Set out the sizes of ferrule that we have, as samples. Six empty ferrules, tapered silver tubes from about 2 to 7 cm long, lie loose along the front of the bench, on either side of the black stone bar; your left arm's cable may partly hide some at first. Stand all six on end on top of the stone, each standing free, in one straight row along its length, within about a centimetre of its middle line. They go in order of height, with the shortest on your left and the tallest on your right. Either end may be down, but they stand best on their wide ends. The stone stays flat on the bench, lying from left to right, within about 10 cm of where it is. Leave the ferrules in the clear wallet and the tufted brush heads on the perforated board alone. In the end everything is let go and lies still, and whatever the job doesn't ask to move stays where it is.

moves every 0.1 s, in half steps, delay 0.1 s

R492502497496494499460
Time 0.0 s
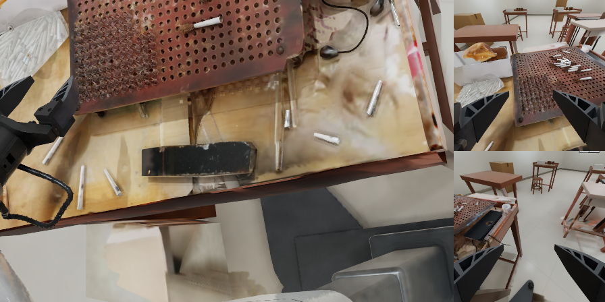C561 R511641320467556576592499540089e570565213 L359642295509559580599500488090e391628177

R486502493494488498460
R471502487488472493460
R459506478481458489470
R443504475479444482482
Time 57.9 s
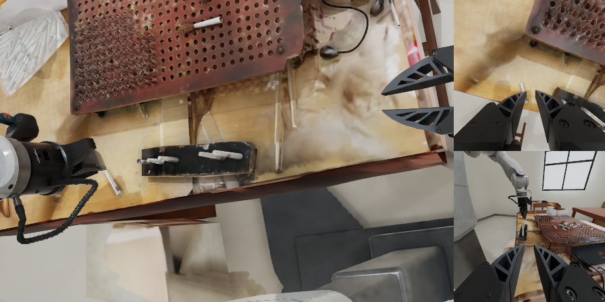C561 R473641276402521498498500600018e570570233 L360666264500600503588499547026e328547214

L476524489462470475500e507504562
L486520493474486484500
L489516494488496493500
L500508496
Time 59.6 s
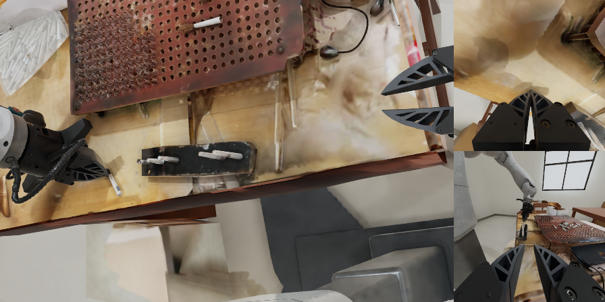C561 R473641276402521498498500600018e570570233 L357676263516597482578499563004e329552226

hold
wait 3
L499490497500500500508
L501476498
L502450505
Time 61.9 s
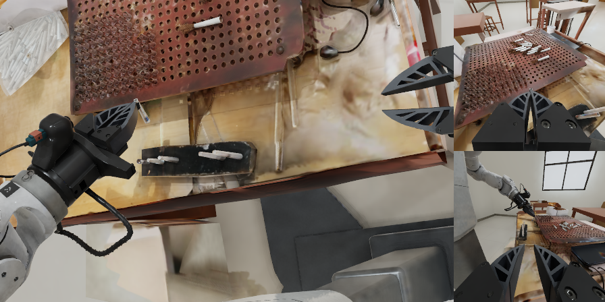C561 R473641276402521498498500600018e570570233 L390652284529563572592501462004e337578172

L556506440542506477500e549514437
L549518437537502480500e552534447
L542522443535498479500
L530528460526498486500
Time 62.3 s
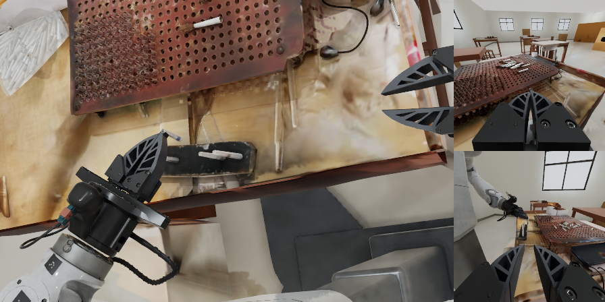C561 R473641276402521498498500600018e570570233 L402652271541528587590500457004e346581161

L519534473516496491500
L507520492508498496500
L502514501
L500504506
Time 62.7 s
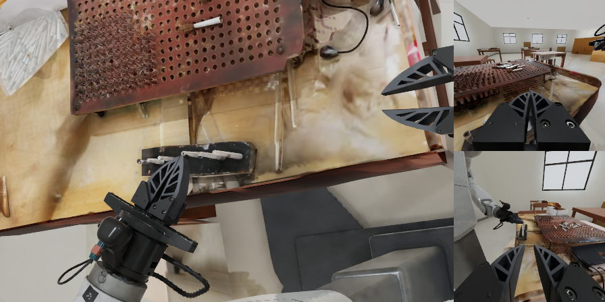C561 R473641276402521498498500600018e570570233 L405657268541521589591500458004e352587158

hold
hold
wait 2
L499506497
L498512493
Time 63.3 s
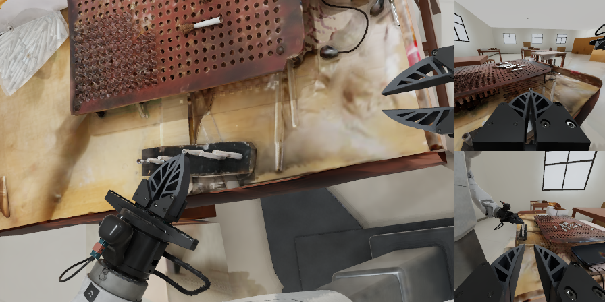C561 R473641276402521498498500600018e570570233 L405658268541521589591500458004e352588158

L498512493
L500510496
L498508499
L500506500
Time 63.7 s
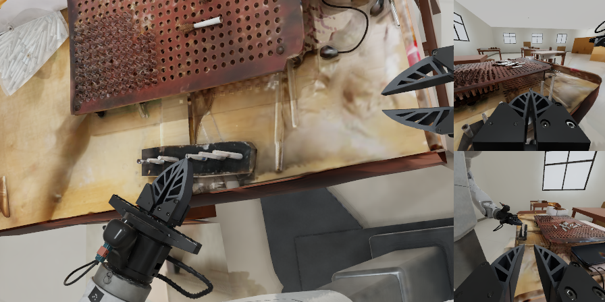C561 R473641276402521498498500600018e570570233 L405660267541521589591500458004e353589158

hold
hold
L499500502501500498514
L499500502501500498514
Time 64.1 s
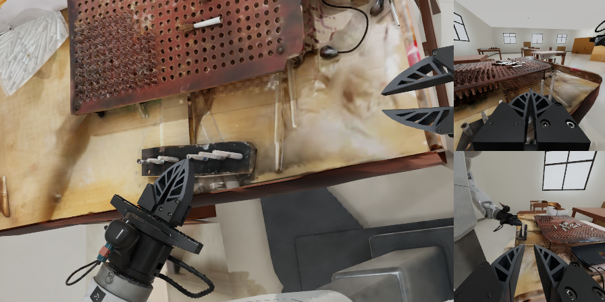C561 R473641276402521498498500600018e570570233 L405661267541521589591500458009e353590158

L499500502500500500509
hold
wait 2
L498498495
L493498489
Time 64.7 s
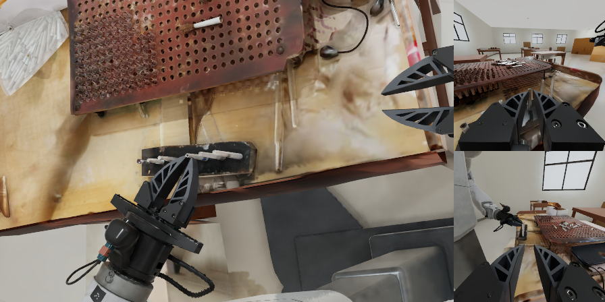C561 R473641276402521498498500600018e570570233 L405661267541521589591500458017e353589158

L489488477
L484478468
L472448471
L461424477
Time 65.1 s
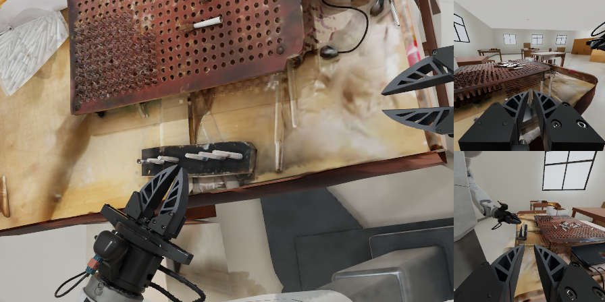C561 R473641276402521498498500600018e570570233 L402656263541520589591500458017e352583156

L442426485
L423440489
L393466497e582490432
L364482505501492503500
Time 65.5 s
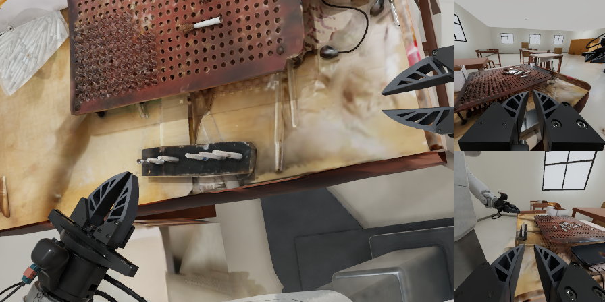C561 R473641276402521498498500600018e570570233 L387642261543520588590498456017e354570151

L362498505
L371502504e482516515
L375504503e487530512
L371498508
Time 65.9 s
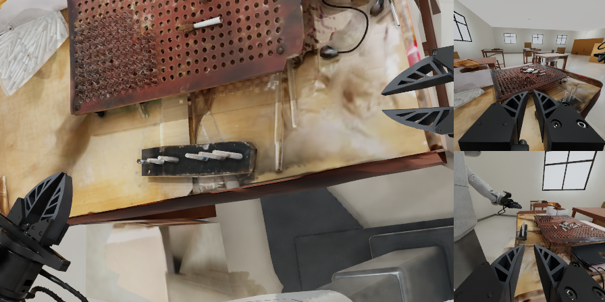C561 R473641276402521498498500600018e570570233 L360642261542521588591499458017e354571151

L393500507
L412500508e490540516
L443500505e509546503
L457492508
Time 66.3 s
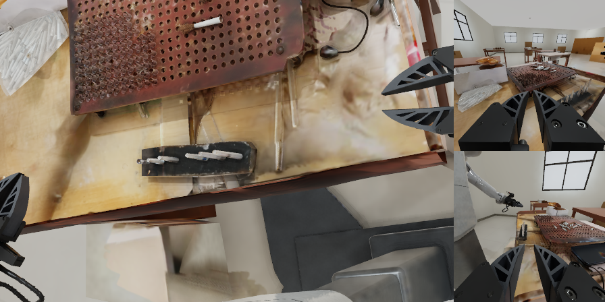C561 R473641276402521498498500600018e570570233 L343642262542522588590499457017e352576154

L482496504
L493500502e504512500
Le505512498
hold
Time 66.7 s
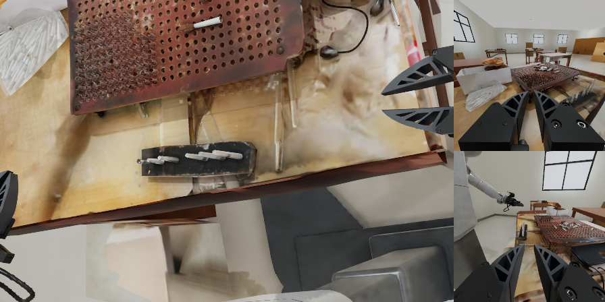C561 R473641276402521498498500600018e570570233 L341642262541521589591500458017e352580154

hold
hold
hold
hold
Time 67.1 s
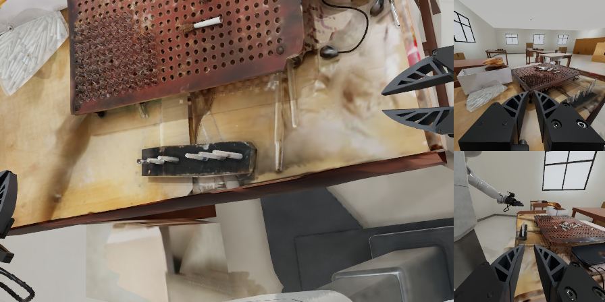C561 R473641276402521498498500600018e570570233 L340642262541521589591500458017e353580154

hold
hold
hold
hold
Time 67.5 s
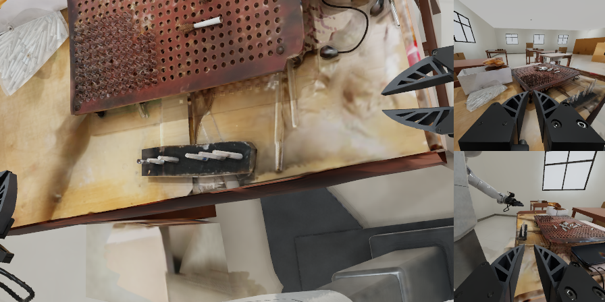C561 R473641276402521498498500600018e570570233 L340642262541521589591500458017e353580154

hold
hold
hold
hold
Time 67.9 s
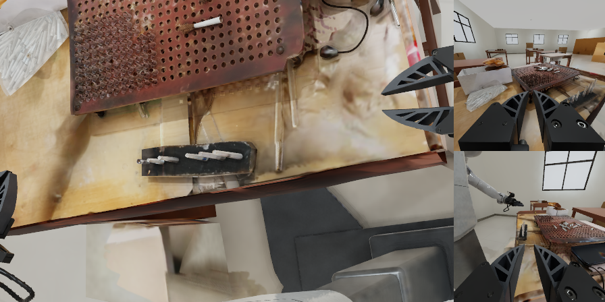C561 R473641276402521498498500600018e570570233 L340642262541521589591500458017e353580154

done
